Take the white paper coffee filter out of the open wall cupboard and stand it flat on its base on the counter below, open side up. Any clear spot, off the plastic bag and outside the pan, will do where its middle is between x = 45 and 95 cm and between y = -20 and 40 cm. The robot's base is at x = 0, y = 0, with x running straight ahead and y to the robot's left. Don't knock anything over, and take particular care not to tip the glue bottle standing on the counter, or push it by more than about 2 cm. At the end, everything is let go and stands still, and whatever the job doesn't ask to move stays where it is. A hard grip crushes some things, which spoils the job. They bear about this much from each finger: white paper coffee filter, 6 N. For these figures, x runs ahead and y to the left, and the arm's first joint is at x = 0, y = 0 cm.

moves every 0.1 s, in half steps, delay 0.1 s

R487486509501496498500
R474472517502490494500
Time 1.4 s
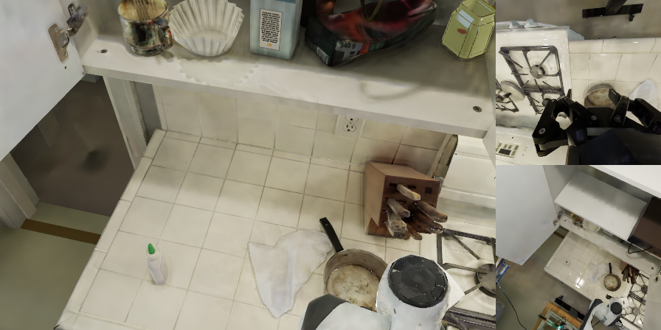C551 R571711316521597512405517526087e501599216

R448444534503480490500
R427416547505472485500
R411392552505466483493
R403378550506462481493
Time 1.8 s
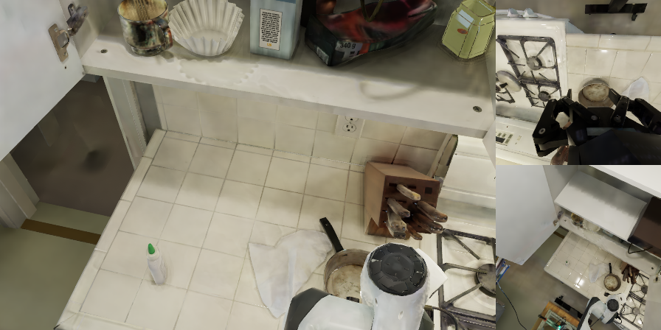C551 R565706323523596516404520518087e499599215

R403374546504462480490
R405376544504462478500
R408380543504462478493
R407384545502462480500
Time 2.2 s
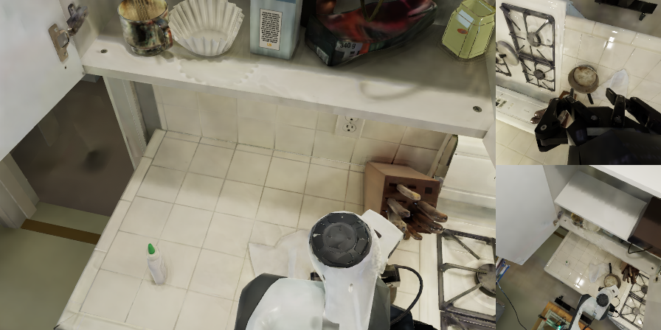C551 R550690332528593525404529501078e495599208

R409386545502462480493
R410384548503462478500
R412384550503462478494
R412384550503462478500
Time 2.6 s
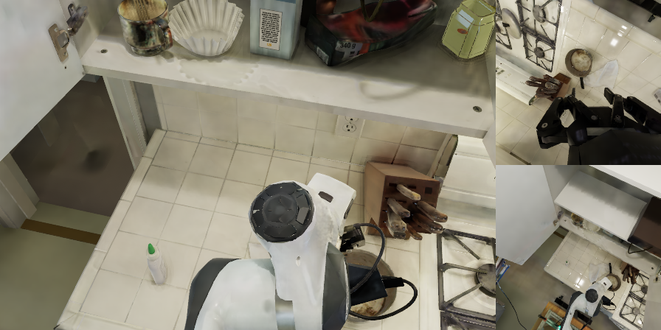C551 R535674341531589533409538483070e493600204

R412384550503462478494
R412384550503462478500
R412386550503462478493
R411388552503462478500
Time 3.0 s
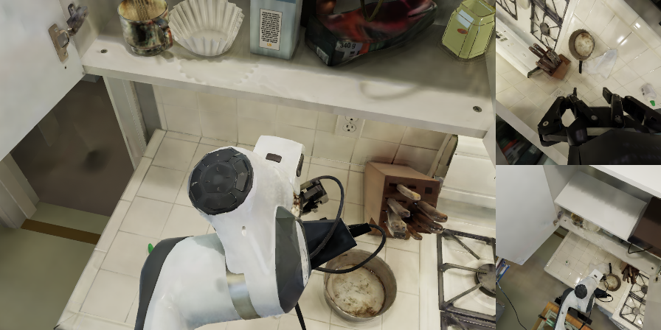C551 R521658350532585542418547467065e492600204

R414390557503462478492
R414392564503464478500
R413394572503464478491
R414398578500464479495
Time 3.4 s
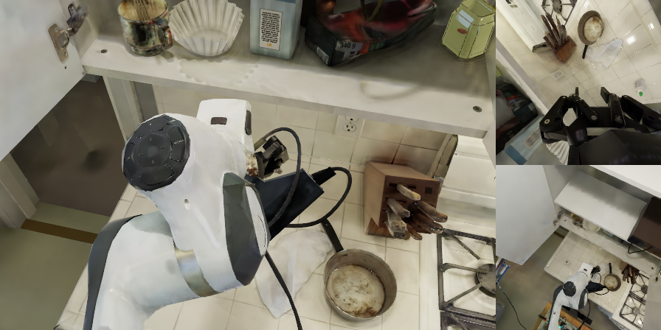C551 R507642357531580552431556454056e492600205

R414398585500462479492
R416398590501462477500
R418400596503462478495
R420402599503462478500
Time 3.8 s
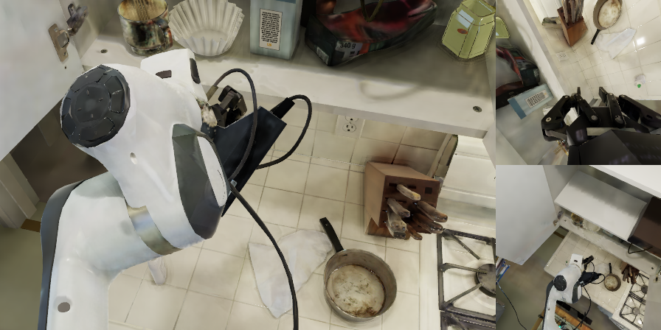C551 R493627368527576559447564444048e492599213

R425408609503462478500
R430412619503462478500
R449430614501468482495
R465448602500474485495
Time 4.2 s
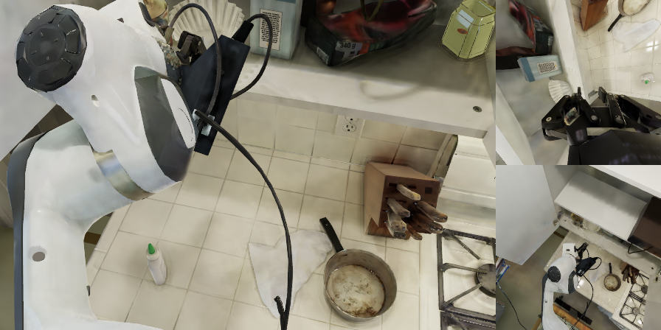C551 R482614382522571567466570437047e492600225

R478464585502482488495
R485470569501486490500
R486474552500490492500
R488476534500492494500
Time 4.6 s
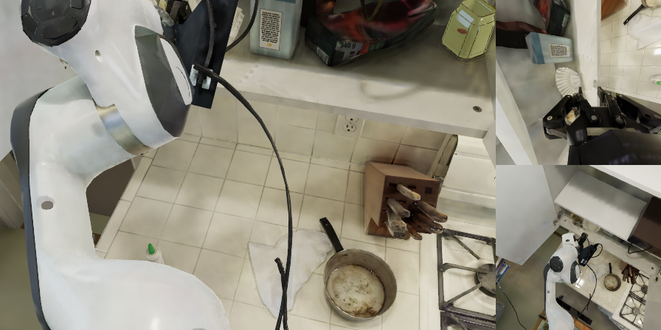C551 R478610394519569570476572435041e492603238

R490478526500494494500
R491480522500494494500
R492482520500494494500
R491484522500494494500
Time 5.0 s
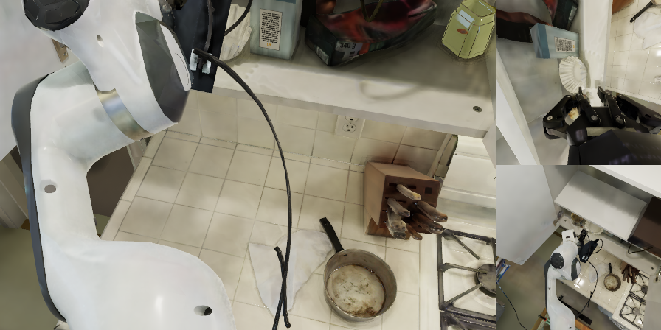C551 R477608398518569571479573434041e492605242

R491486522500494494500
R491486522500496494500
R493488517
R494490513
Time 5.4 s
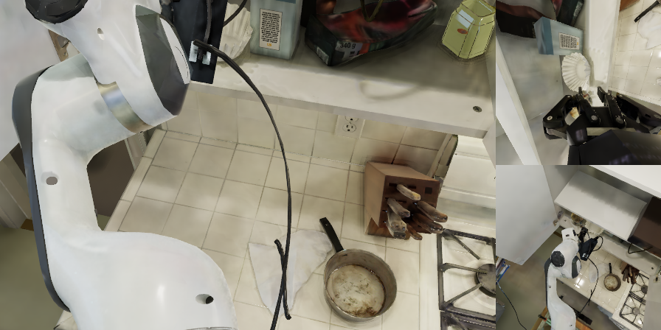C551 R477607400517568571482573434041e492606245

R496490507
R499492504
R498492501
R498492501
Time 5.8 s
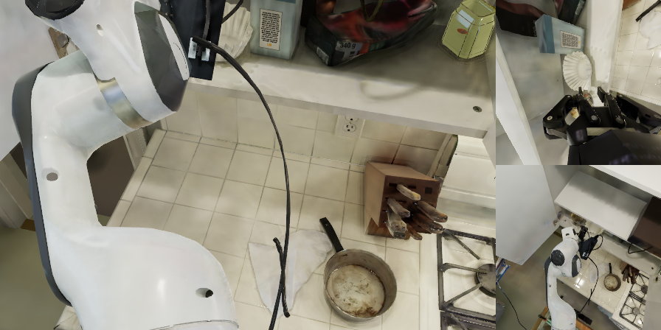C551 R476607401517568571483573434041e491607246

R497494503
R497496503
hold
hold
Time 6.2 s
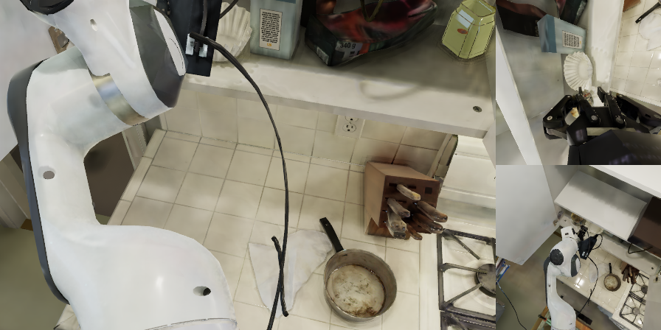C551 R476606401518568571484573434041e491607247

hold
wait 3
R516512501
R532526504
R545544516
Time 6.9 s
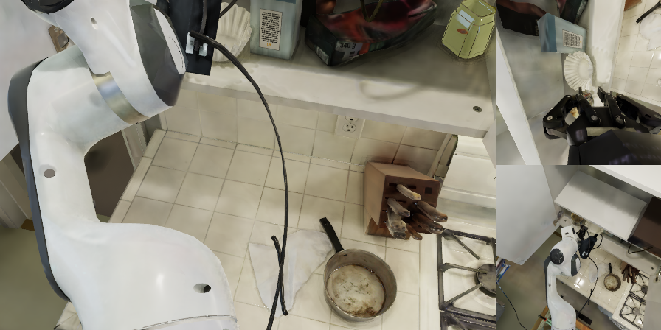C551 R476606402518568571484573434041e491607248

R551558526
R541550525
R527548527
R517540526
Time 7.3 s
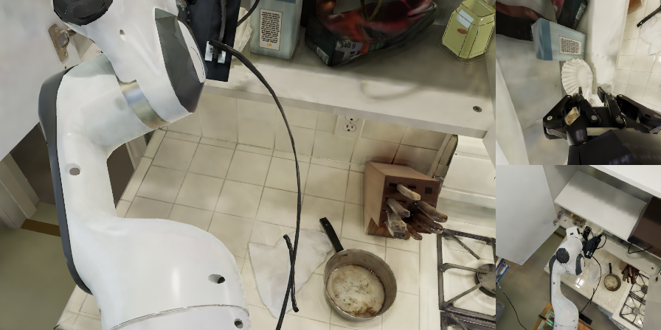C551 R482612405519568570484573433041e493608249

R511534526
R511528524
R512524522
R513518521
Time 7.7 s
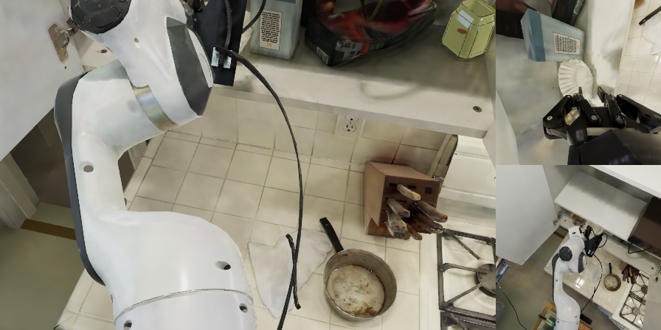C551 R483617409519569570484572433041e493609251

R511514518
R511512518
R513510521
R513510521
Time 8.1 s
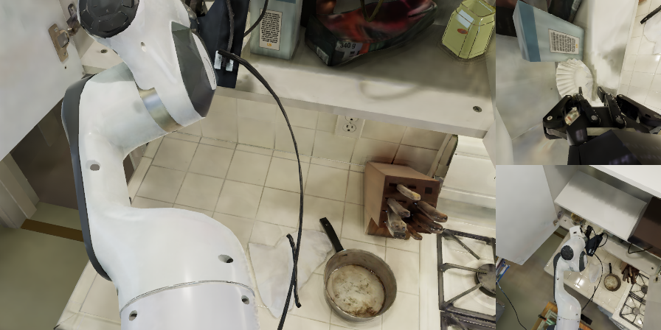C551 R483620411518569570484572433041e493610253

R512504516503498503466
R510500514503498503466
R509496511503498503467
R508496509503500503481
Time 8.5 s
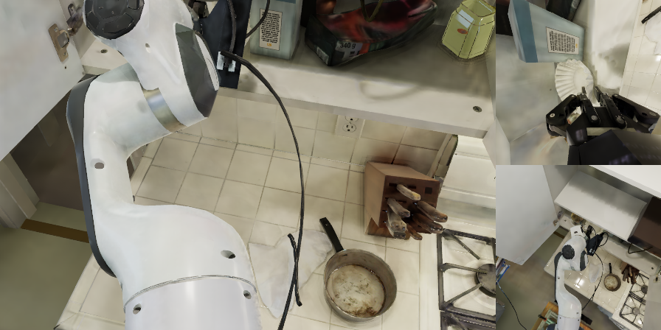C551 R484621412518569570484572433019e493610254

R506498506503500503495
R506498506
R505500506
R503500505
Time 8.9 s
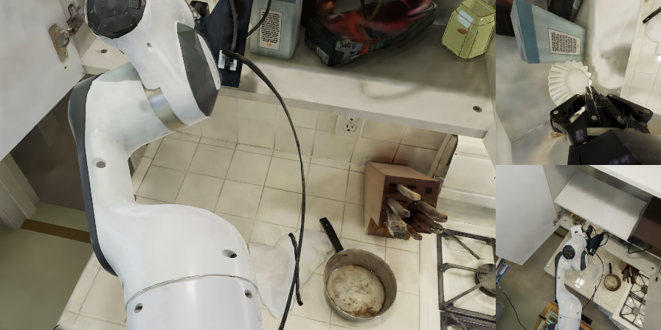C551 R485621412518569570484573433008e494611254

hold
hold
hold
hold
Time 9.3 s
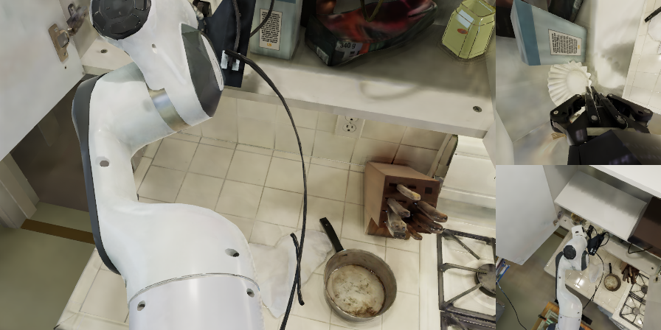C551 R485621413518568571484573434008e494611254

hold
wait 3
R499492496502498499500
R498486493507498498500
R498472487514500496500
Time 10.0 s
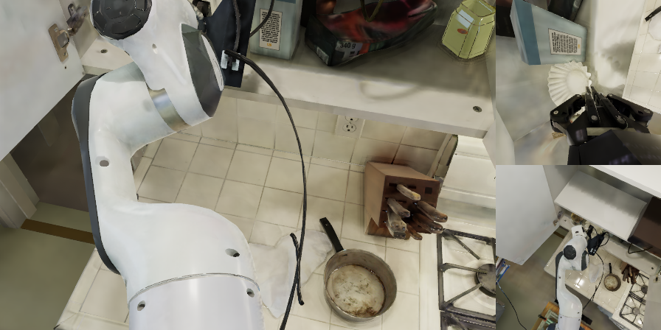C551 R485620413517568572484574434008e494611254

R498464479519500493500
R499458468521502492500
R501456461522504490500
R502466459519506491500
